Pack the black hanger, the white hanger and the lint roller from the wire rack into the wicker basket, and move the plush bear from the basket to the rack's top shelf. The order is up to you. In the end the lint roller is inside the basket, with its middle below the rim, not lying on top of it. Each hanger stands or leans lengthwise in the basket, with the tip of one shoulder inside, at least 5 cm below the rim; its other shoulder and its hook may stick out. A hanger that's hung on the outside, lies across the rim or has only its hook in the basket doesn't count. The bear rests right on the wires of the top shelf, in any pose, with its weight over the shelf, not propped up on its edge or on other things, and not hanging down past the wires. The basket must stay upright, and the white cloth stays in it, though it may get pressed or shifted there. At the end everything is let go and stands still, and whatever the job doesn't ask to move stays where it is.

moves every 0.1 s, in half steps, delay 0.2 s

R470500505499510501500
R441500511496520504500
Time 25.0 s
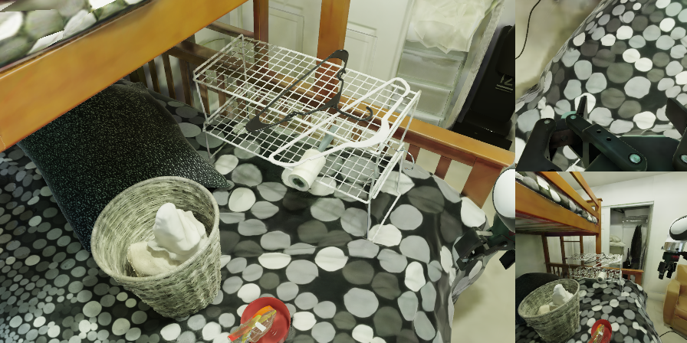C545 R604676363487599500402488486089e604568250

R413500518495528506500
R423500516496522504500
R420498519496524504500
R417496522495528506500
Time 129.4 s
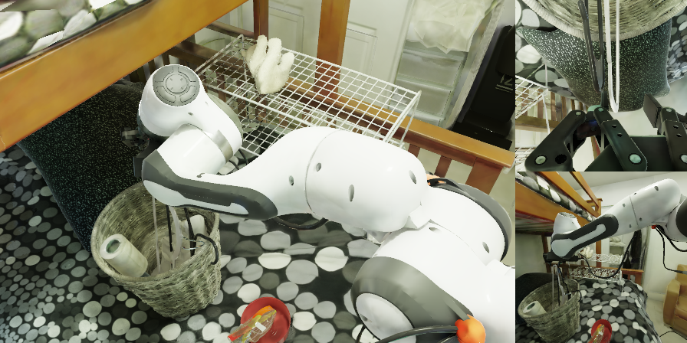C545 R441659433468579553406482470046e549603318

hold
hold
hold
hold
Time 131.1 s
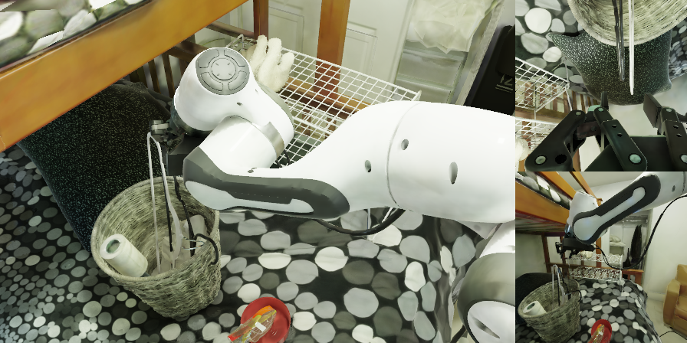C545 R463643418469578554406482471046e567579302

R522484485
R518484487
R514486488
R512486490
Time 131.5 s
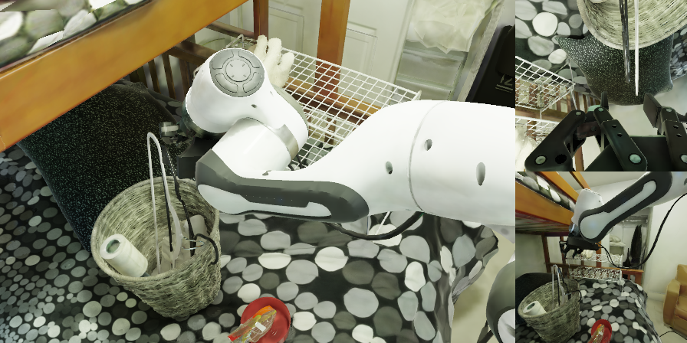C545 R467641415469578554406483472046e570576299

R511486491
R507488493
R501490496
R496492499
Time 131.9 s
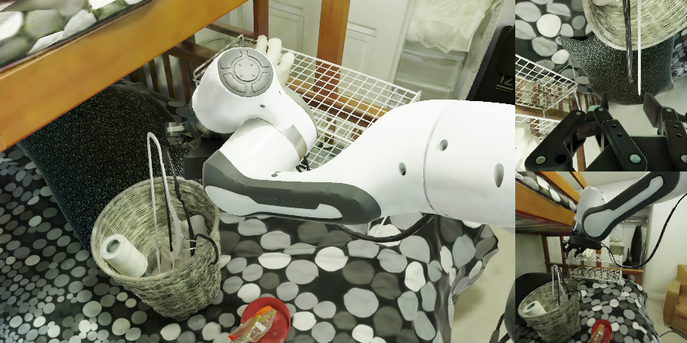C545 R470640414469578554406483472046e572574297

R494492500
R493492502
R493494502
R493494502
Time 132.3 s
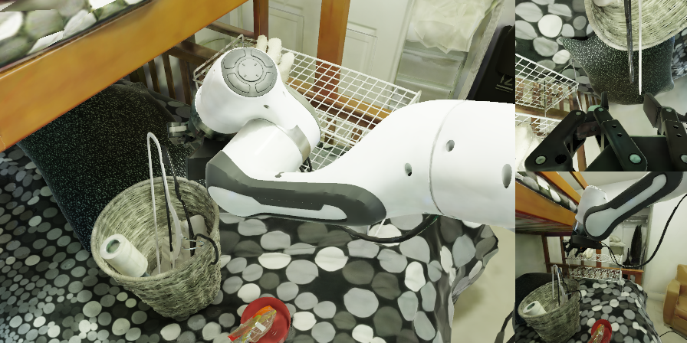C545 R471640414469578554406483471046e573574297

R493496502
R493496502
R494498503
R496498504
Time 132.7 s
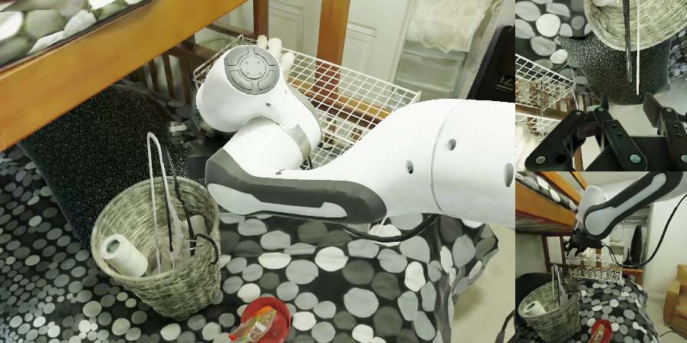C545 R470639413468578553406482470046e573574297

R497498506
R499500504
R497502503
R497502503
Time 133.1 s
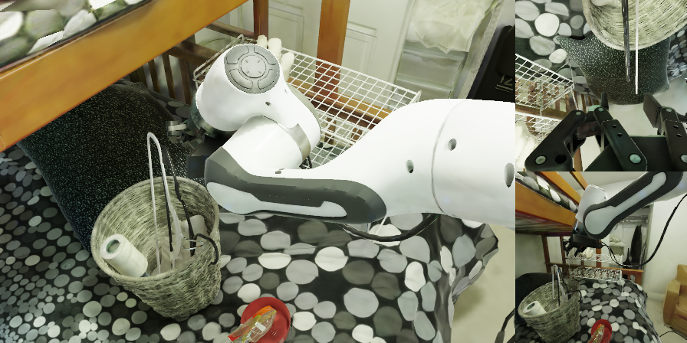C545 R470639413468578553406482469046e573574297

R497502503
R499504501
R499504501
R499504501
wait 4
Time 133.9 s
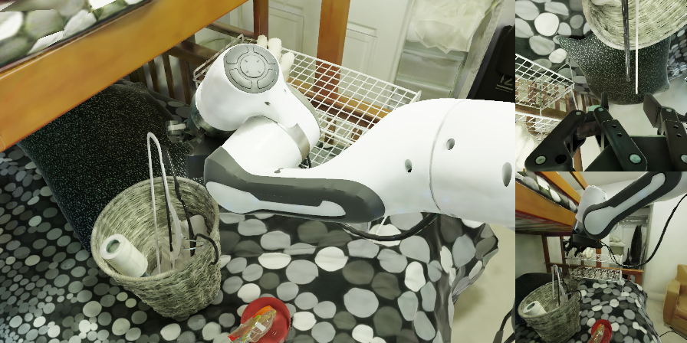C545 R470639414468578553406482470046e573574297

hold
hold
hold
hold
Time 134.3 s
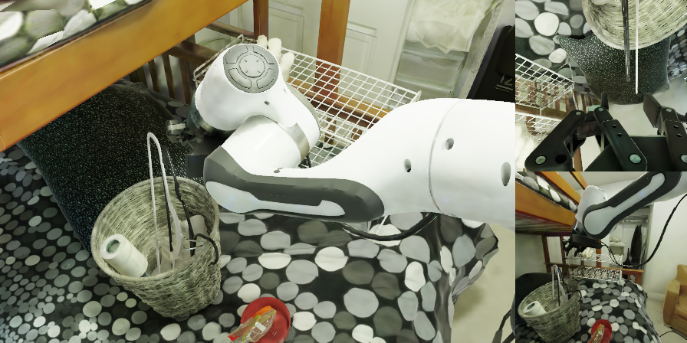C545 R470639414468578553406482470046e573574297

hold
hold
hold
hold
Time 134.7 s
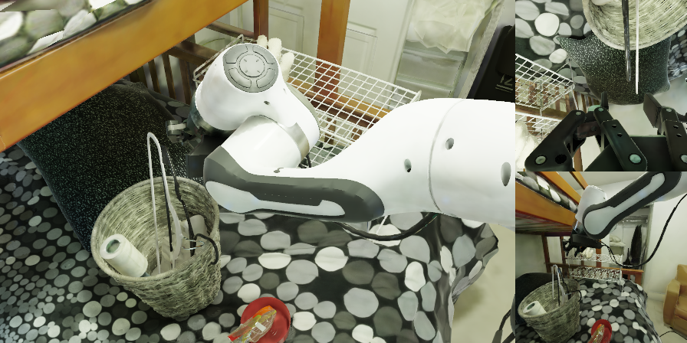C545 R470639414468578553406482470046e573574297

hold
hold
hold
hold
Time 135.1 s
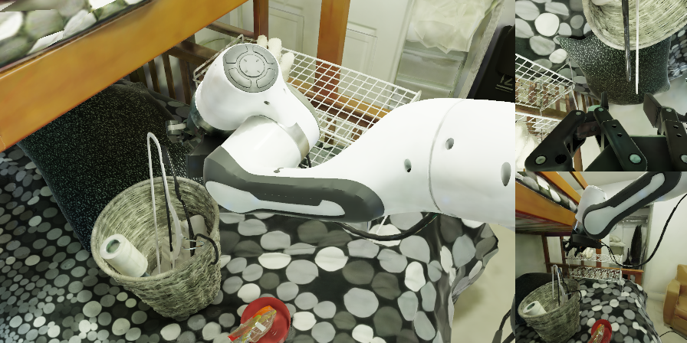C545 R470639414468578553406482470046e573574297

done
